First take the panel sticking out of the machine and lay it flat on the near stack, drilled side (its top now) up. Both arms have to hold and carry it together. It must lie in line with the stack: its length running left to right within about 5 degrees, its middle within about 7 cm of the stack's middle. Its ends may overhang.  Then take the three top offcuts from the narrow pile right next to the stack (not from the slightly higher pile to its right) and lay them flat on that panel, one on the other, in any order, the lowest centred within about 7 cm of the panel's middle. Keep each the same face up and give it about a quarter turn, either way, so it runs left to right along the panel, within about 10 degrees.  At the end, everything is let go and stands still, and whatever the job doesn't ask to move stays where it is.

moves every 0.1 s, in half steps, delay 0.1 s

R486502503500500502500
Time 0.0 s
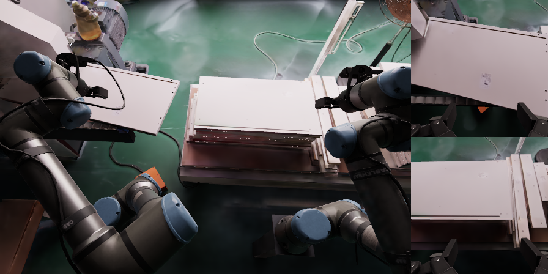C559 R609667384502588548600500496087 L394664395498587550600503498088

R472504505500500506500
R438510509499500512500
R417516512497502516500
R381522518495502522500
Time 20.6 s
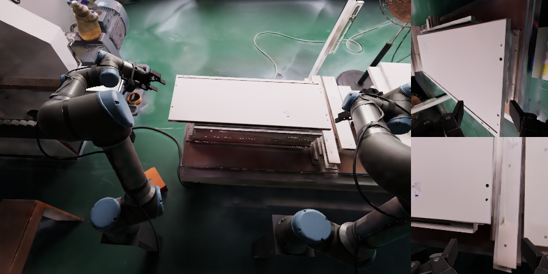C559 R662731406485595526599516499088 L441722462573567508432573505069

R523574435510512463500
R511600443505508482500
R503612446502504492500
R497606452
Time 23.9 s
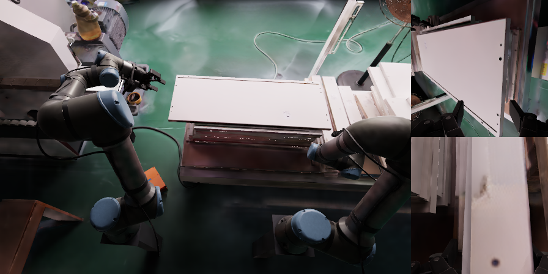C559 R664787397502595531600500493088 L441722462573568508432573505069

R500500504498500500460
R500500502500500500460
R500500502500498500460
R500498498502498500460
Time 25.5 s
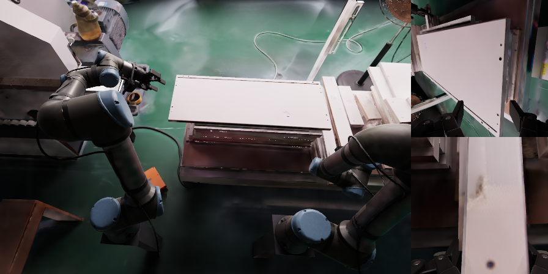C559 R662786372502595530600500493082 L441722462573568508432573505069

R496496430
R496496428
R498498428
R496498430
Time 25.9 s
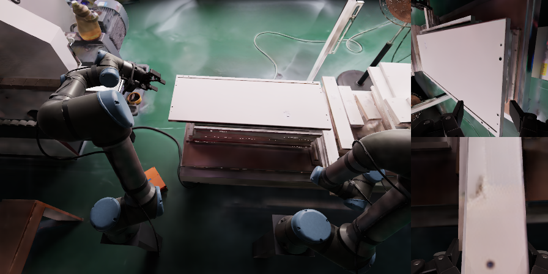C559 R662786358502595530600500493082 L441722462573568508432573505069

R496498430
R496496430
R496498428
R496498432
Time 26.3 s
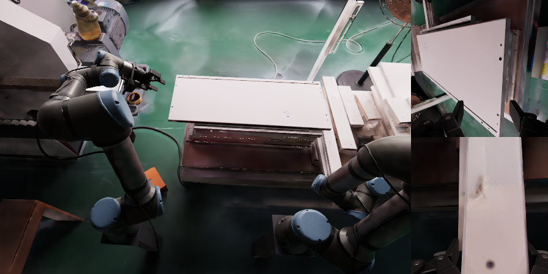C559 R661786345502595530600500493082 L441722462573568508432573505069

R497500434
R497498444
R497500452
R498500468
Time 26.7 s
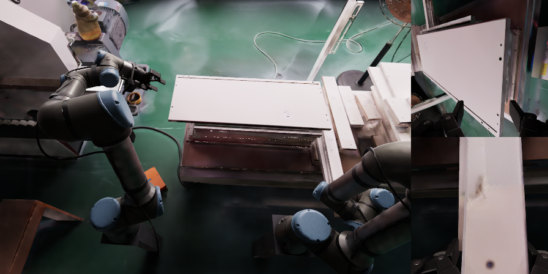C559 R660786334502595530600500493082 L441722462573568508432573505069

R501500478
R499500490
hold
hold
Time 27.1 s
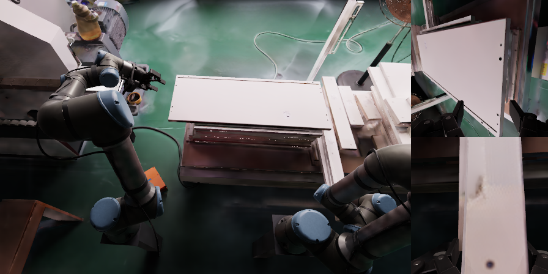C559 R660786331502595530600500493082 L441722462573568508432573505069

hold
hold
R500500502500500500514
R500500502500500500506
R500498508500500500506
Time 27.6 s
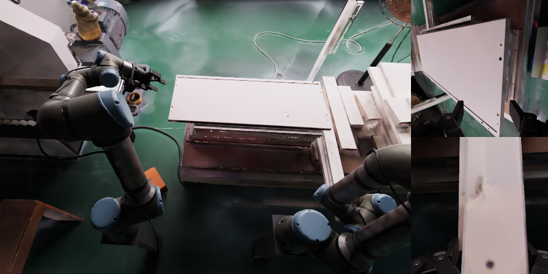C559 R660786331502595530600500493083 L441722462573568508432573505069

R501498514500500500505
R502498532
R505500548502500500500
R506500572504498500500
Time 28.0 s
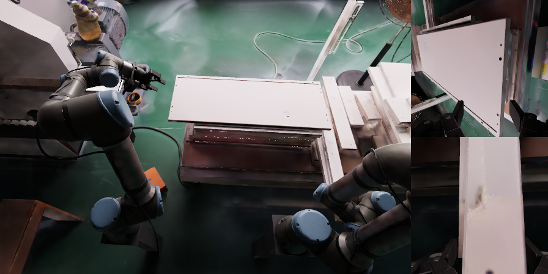C559 R660786336502595531600500493088 L441722462573568508432573505069

R507502586
R505500600504500500500
R505502602504500500500
R505502604
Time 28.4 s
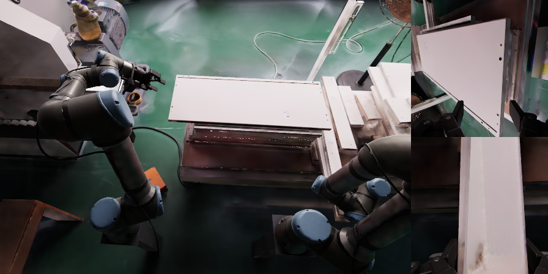C559 R661786353503594534600500493088 L441722462573568508432573505069

R506502606504500500500
R506502606504500500500
R505504604506500500500
R507504602
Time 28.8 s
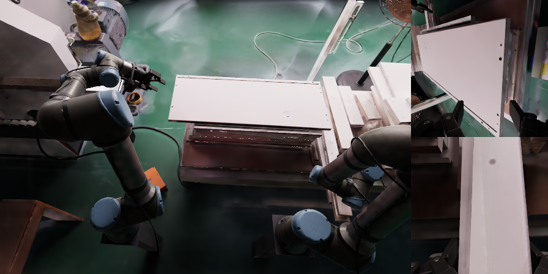C559 R663786373503593537600500494088 L441722462573568508432573505069

R505504598504500500500
R505504588
R504504578502500500500
R503504560
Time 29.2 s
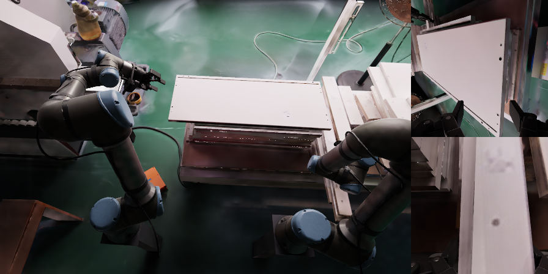C559 R664786390503592539600499494088 L441722462573568508432573505069

R503504548502500500500
R501504526
R501502514
R498502504500500500460
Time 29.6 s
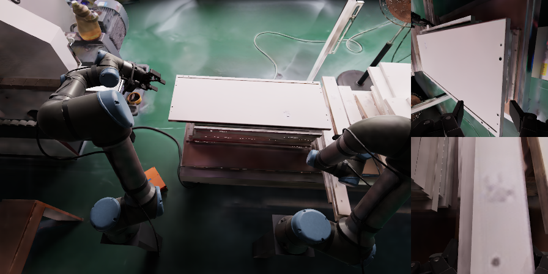C559 R664786396503591540600499494088 L441722462573568508432573505069

R498502502500500500460
R500502502500500500460
R498502498498500500460
R498502498498500500460
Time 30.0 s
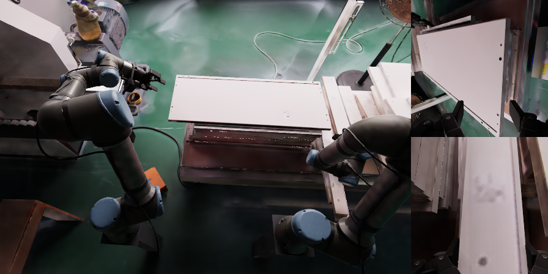C559 R664786397503591541600499494082 L441722462573568508432573505069

R496502498498500500460
R494500498
R492498498500498502490
R494488496
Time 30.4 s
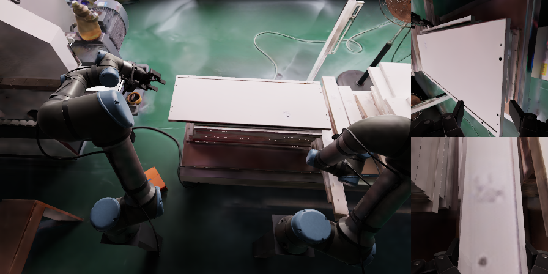C559 R664786396503592540600499494082 L441722462573568508432573505069

R496478496
R500464494
R500456496
R500462496
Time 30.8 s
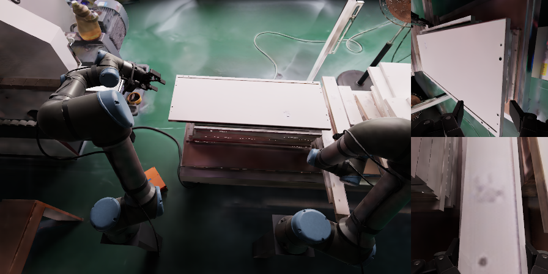C559 R663781395502592540600500495082 L441722462573568508432573505069

R502472498
R502486500
R502490502
R502494504
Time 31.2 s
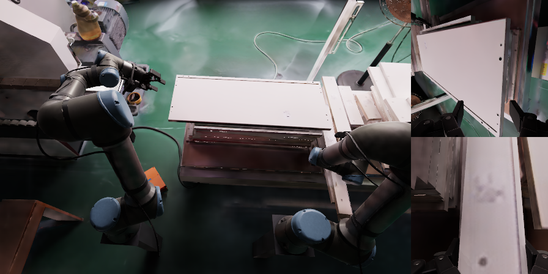C559 R663779395502592540600500495082 L441722462573568508432573505069

R502494504
R502496504
R502496504
R500496504
R500498502
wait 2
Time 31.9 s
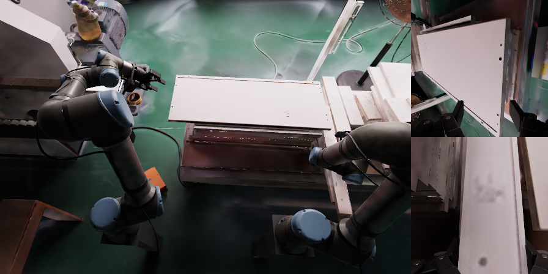C559 R663778395502591541600500495082 L441722462573568508432573505069

hold
R500494500
R500488500
R502474500
R506464500
R514450499
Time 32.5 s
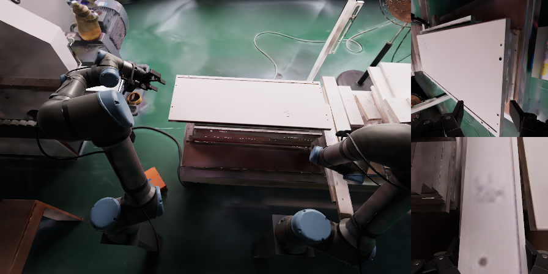C559 R663774395502591540600500495082 L441722462573568508432573505069

R520442499
R528436499
R532436498
R534434496
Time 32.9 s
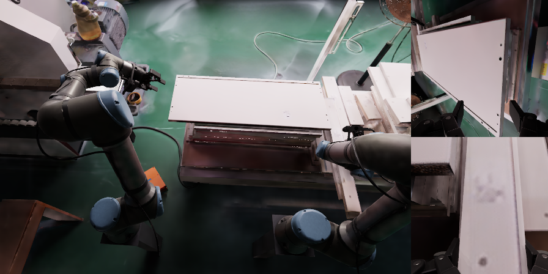C559 R668763395502591540600500495082 L441722462573568508432573505069

R532430498
R520424499
R510422499
R484422507502494500490
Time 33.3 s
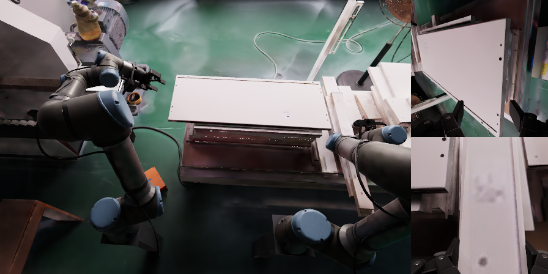C559 R672750395502591540600500495082 L441722462573568508432573505069

R469424514502490500490
R439436529500480500490
R424446538500474500490
R405462553500464500490
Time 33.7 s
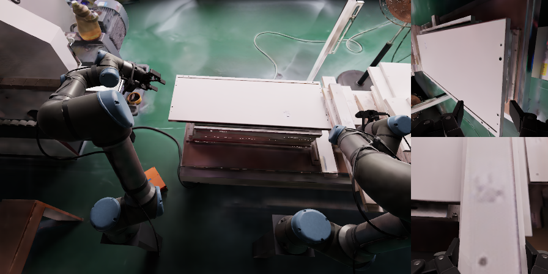C559 R663738399498591541600500505082 L441722462573568508432573505069

R397470562500460500490
R389482568500454498490
R387488568500454500490
R387496568500454500490
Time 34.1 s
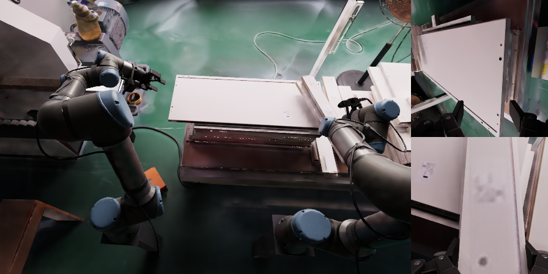C559 R643734410488591539595499532082 L441722462573568508432573505069

R388498570498454500490
R385502568500452500490
R385502568500452500490
R387506566500454500490
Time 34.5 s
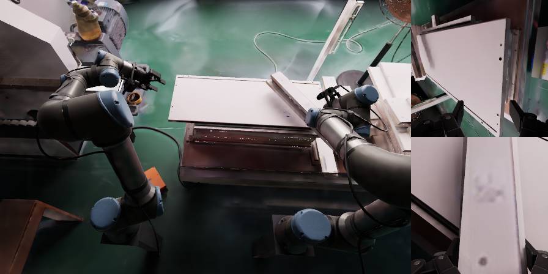C559 R622733423476591534581499559082 L441722462573568508432573505069

R387508568498454500490
R387512568498454500490
R385512568498452500490
R387512566500454500490
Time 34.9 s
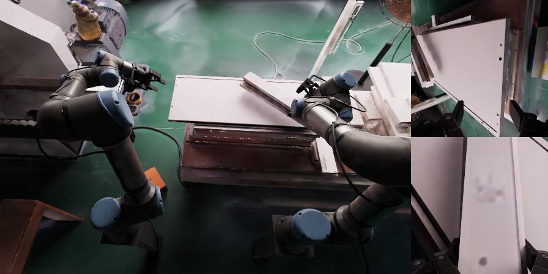C559 R602735436468591525560500580082 L441722462573568508432573505069

R387512566500454500490
R387514566500454500490
R387516566498452500490
R391518564498454500490
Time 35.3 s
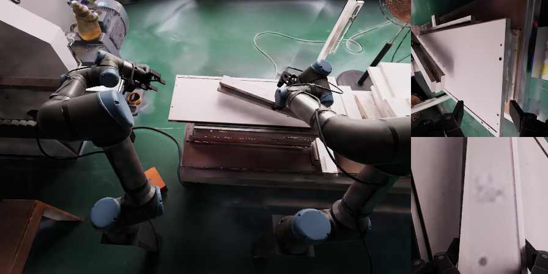C559 R581737448462591514534499594082 L441722462573568508432573505069

R393520562498456500490
R409524553500462500490
R424528544500468500490
R451532529500480500490
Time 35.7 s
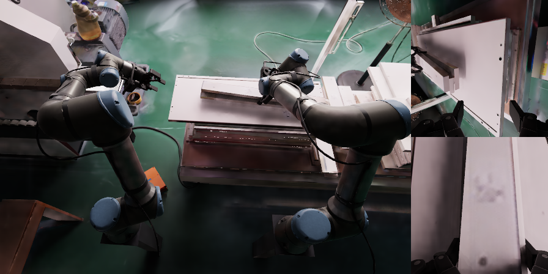C559 R564741459460592505510499600082 L441722462573568508432573505069

R465530520498486500490
R484526507498494500490
R492520502
R500516498
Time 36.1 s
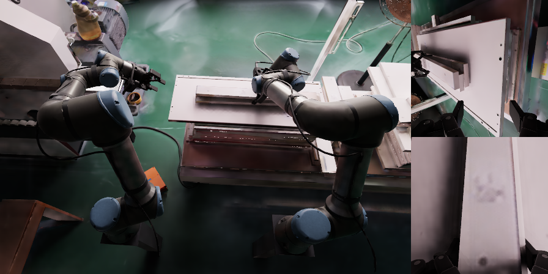C559 R560745461460592502504500600082 L441722462573568508432573505069

R500512498
R500506498
R500504498
R500504498
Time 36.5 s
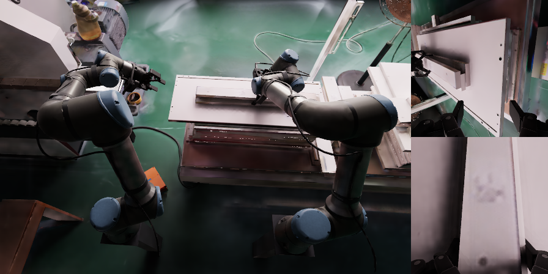C559 R560746461460591502504500600082 L441722462573568508432573505069

R500504498
R500504498
R500504498
R500504498
R500504498
R500504498500500500514
R500502498500500500507
R502498498498500500506
R504494498498500498505
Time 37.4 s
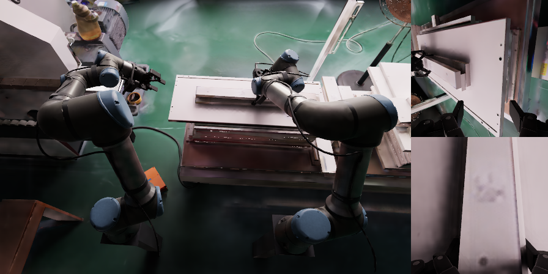C559 R560746461459591502504500600088 L441722462573568508432573505069

R510476499
R516464501
R524438501
R528426501
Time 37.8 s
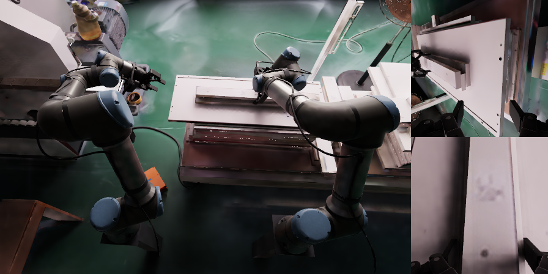C559 R562741461460592501504501600088 L441722462573568508432573505069

R532410500
R532406500
R530410500
R526418501
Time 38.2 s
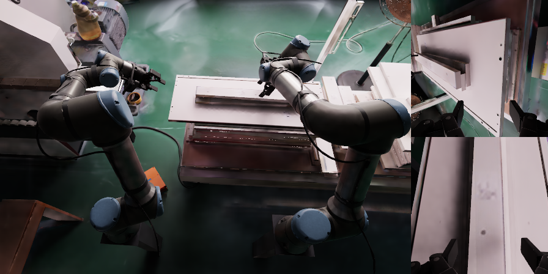C559 R568725461460592501504501600088 L441722462573568508432573505069

R518440501
R512456501
R506478500
R504488500
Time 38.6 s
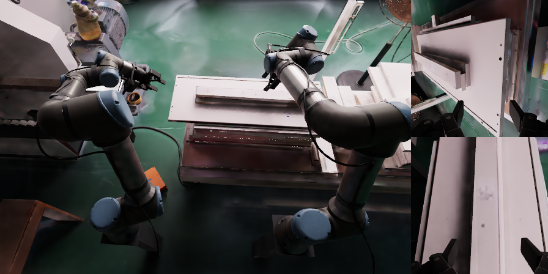C559 R570717461460592501504501600088 L441722462573568508432573505069

R502496500
hold
R502496500
R502496500
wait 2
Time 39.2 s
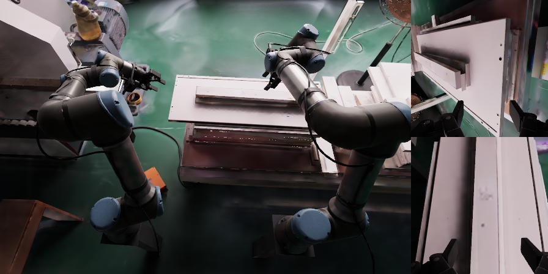C559 R570716461460592501504500600088 L441722462573568508432573505069

hold
hold
hold
hold
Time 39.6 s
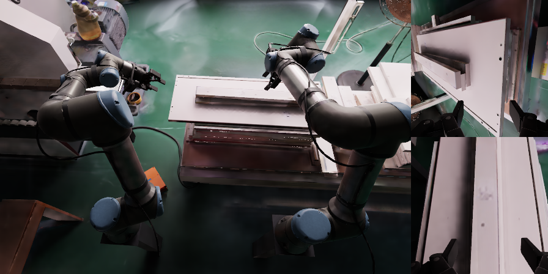C559 R570716461460592501504500600088 L441722462573568508432573505069

hold
hold
hold
hold
